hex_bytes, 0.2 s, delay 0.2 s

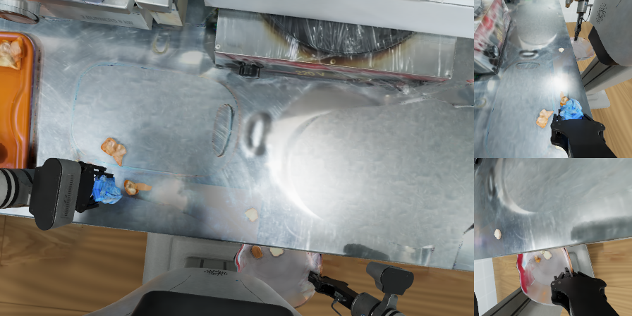R 212 870 -297, -47 87 15, 83 49 -26, 4. L -232 735 -72, 39 92 -8, -21 1 -98, 37. Camera 808, 4 100 -2, 100 -4 0

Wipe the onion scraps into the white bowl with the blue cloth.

800800800800800800FFF7B18167DC80B8047D4FFF
